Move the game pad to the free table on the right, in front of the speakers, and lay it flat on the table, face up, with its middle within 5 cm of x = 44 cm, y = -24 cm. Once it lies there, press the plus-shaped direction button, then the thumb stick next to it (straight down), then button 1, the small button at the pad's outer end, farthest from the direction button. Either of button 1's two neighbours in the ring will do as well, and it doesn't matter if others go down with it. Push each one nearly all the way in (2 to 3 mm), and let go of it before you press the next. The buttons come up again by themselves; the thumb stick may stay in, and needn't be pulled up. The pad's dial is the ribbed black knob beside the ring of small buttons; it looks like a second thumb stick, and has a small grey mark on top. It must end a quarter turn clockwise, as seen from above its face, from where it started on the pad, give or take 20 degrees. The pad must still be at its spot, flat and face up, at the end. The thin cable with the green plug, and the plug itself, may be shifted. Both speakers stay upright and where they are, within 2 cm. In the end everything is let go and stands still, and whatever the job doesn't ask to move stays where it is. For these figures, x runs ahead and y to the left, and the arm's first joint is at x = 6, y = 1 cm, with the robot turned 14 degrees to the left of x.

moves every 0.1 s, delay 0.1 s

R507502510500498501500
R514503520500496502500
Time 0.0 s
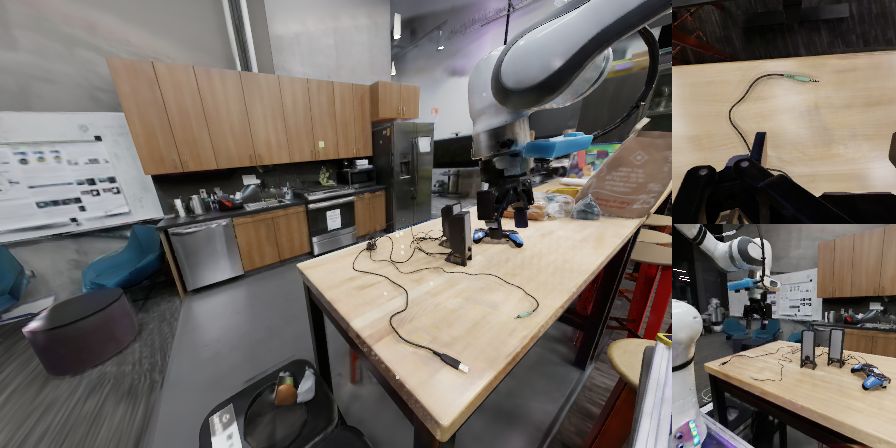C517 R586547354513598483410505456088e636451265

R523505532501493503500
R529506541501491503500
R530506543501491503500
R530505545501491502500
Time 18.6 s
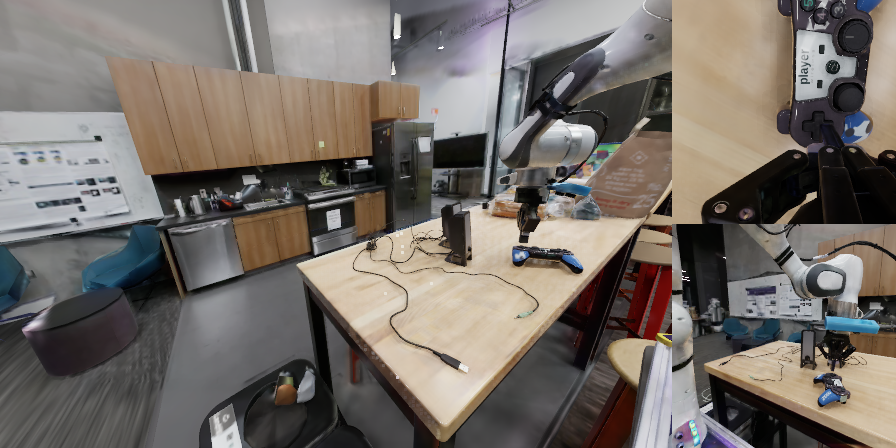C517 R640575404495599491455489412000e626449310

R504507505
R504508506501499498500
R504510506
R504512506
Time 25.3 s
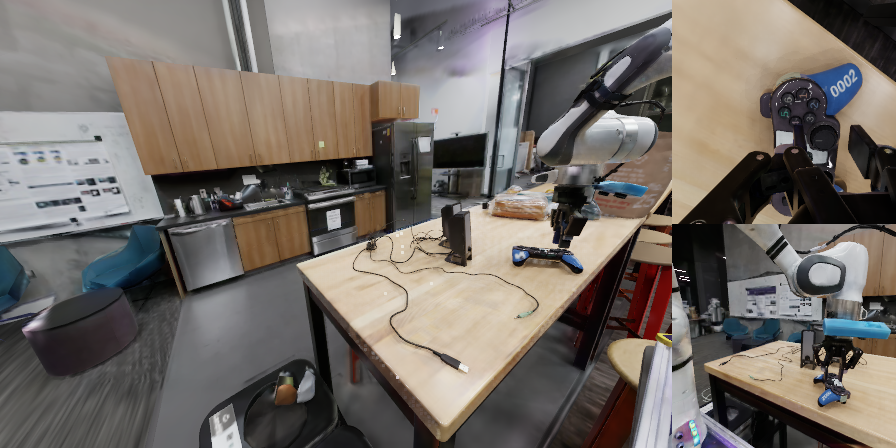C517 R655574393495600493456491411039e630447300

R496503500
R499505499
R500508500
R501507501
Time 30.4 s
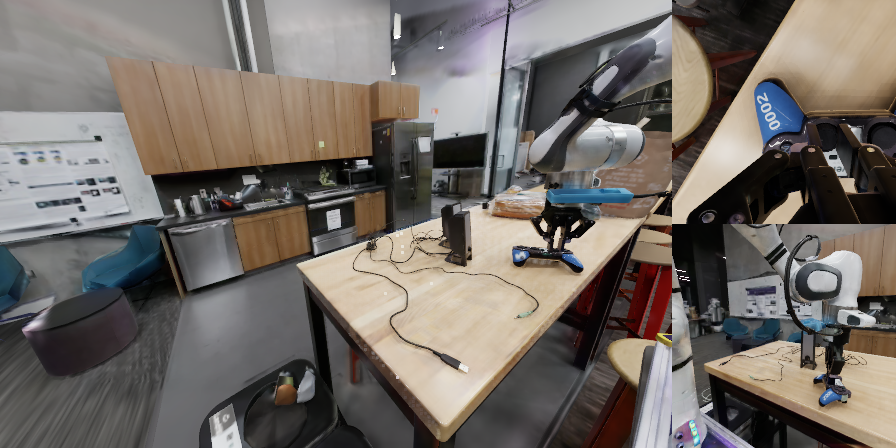C517 R654577393497600491411501546020e629448302

R502505499
R502505499
R501505499
R500505498
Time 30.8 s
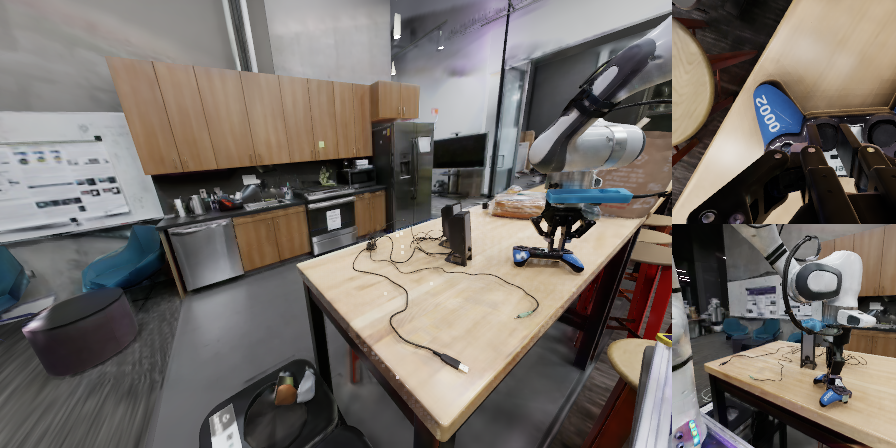C517 R654577394497600491412502548020e629448302

R499504498
R499504498
R499504498
R499502498500500501514
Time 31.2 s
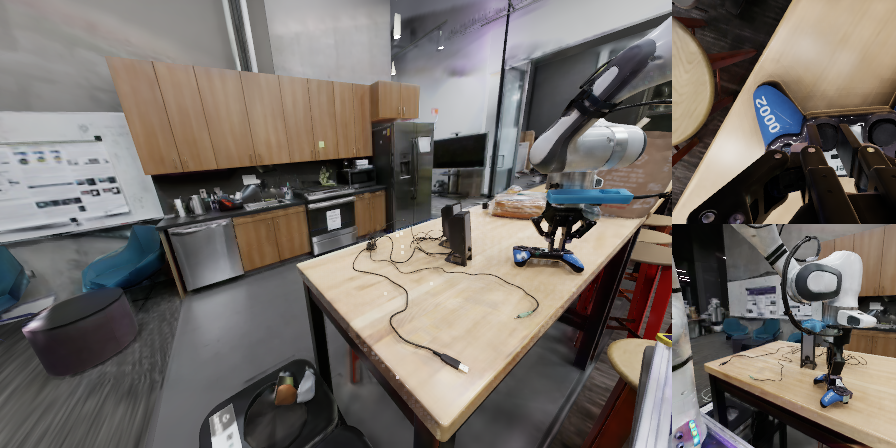C517 R654577394497600492412501548020e629448302

R499500499500500501512
R499499499500500501512
R499496500500500501505
R499486502
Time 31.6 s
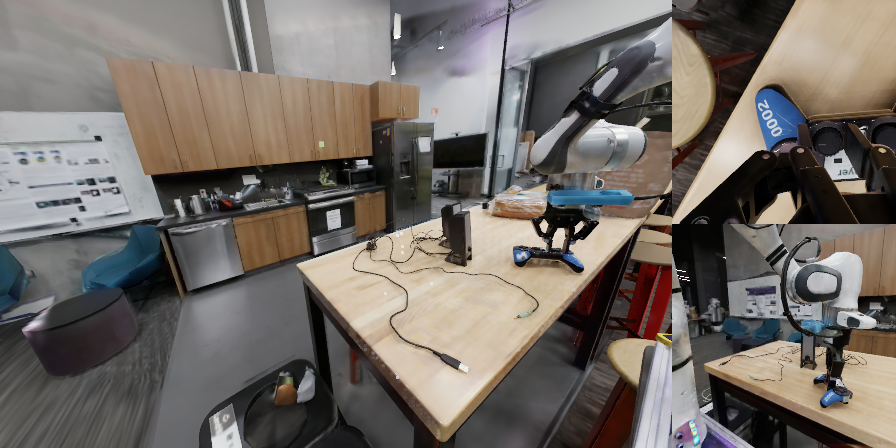C517 R655578393497600491413502548032e629448302

R499478503
R499460505501499501528
R499444505501499501528
R500427504500499501540
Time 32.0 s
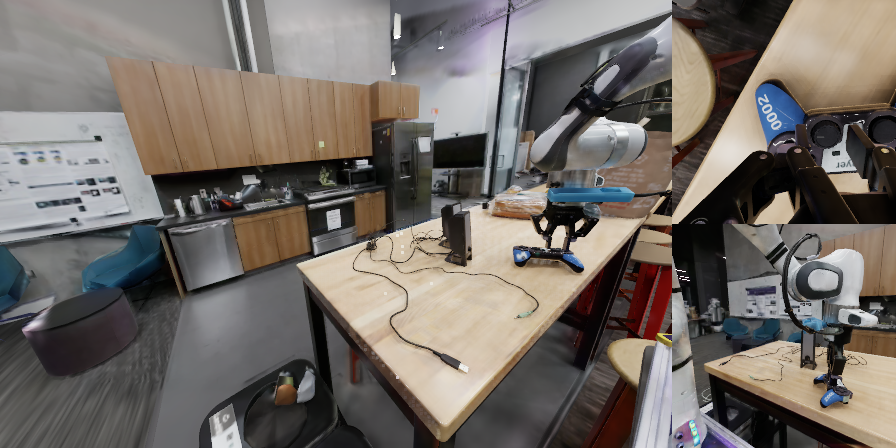C517 R655573395496600492413501548044e629447300

R502417503500499500540
R503434500500500500536
R502456497500500499527
R502477494499499499518
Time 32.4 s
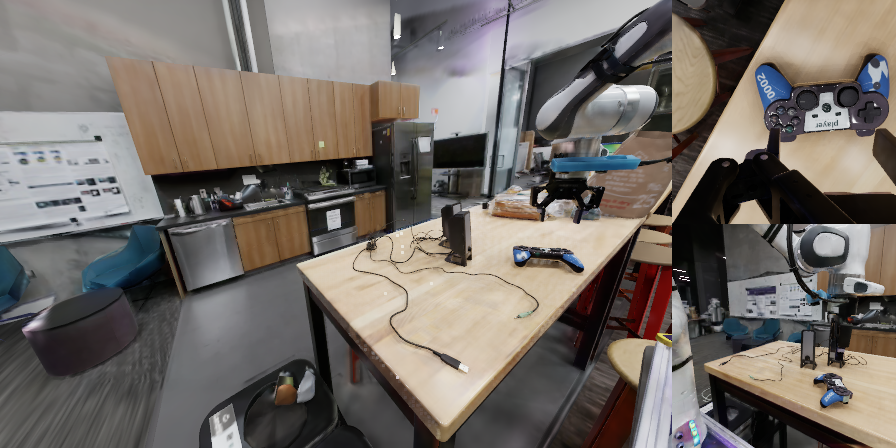C517 R655555397495600494413498549079e630447293

R501489494498499498509
R501492495
R501492495
R501492496
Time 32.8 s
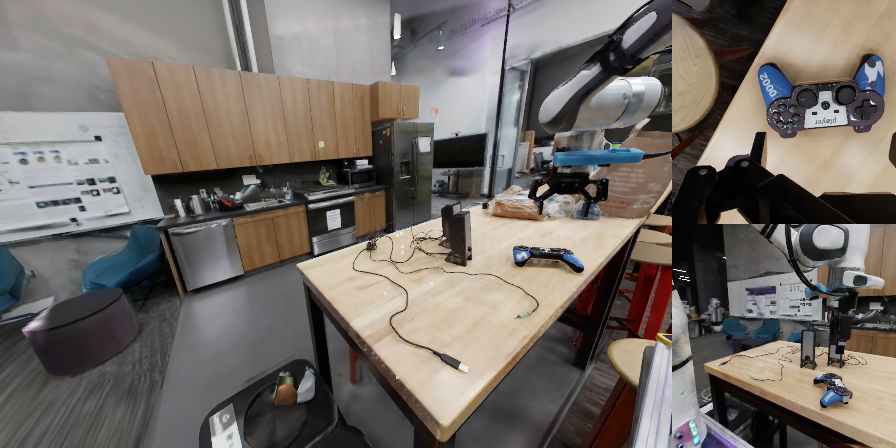C517 R655554396496600492413500549088e630446291

R501492498
R500494499
R500496500
hold
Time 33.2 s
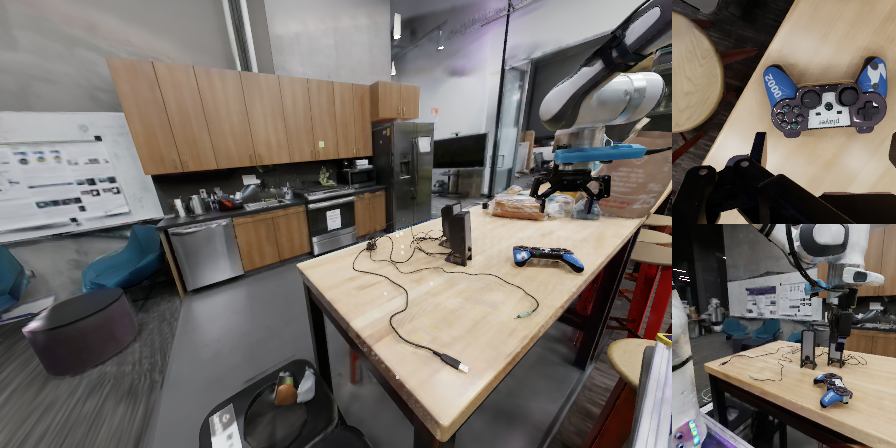C517 R655552395497600492412501548088e630446290

hold
hold
hold
hold
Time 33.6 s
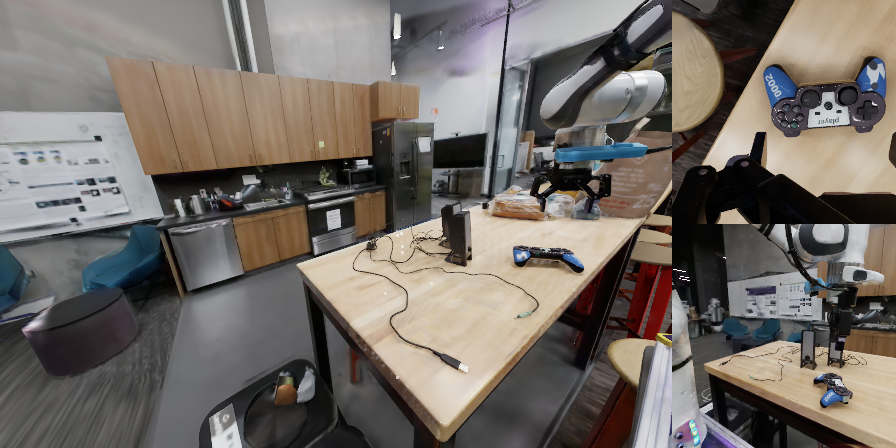C517 R655552395497600492412501548088e630446290

hold
hold
hold
hold
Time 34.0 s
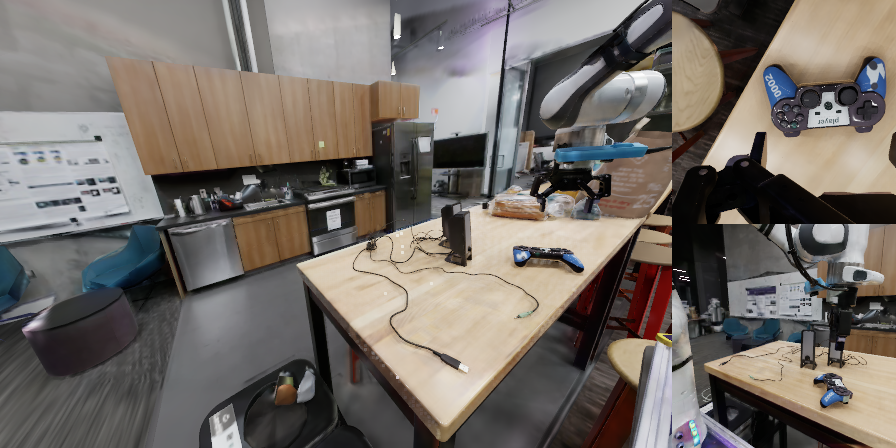C517 R655552395497600492412501548088e630446290

hold
hold
hold
hold
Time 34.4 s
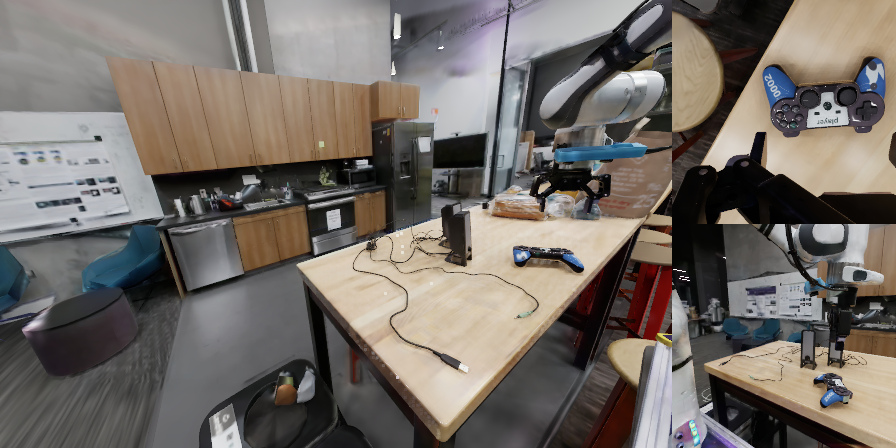C517 R655552395497600492412501548088e630446290

hold
hold
hold
hold
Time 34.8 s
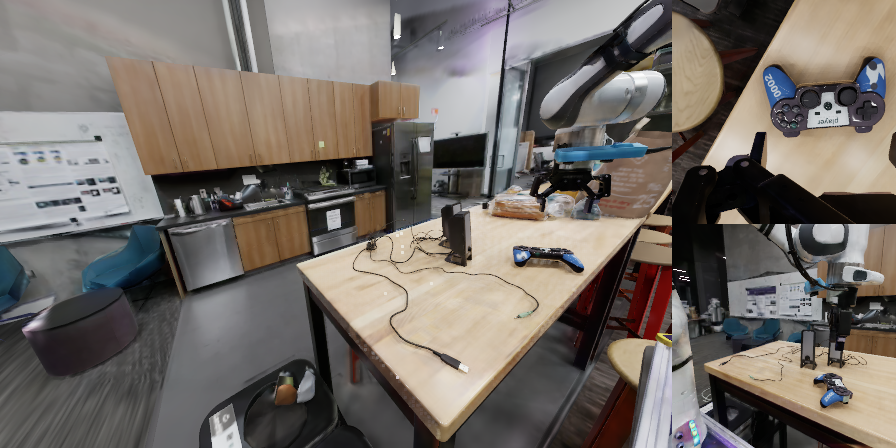C517 R655552395496600492412501548088e630446290

done
